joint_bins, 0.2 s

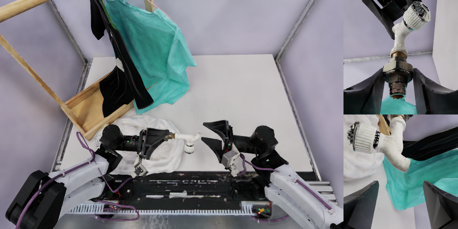R joints 24 39 10 25 -57 -67, 177 -87 202, 15 99 -3, 44 -4 89, 66. L joints -27 59 8 51 66 99, 165 59 207, -7 -100 0, 15 -1 -99, 40. Camera -110 13 856, 49 3 -87, 1 -100 -3

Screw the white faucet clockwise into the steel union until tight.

131 129 121 137 131 81 197 129 119 137 109 130 57 0
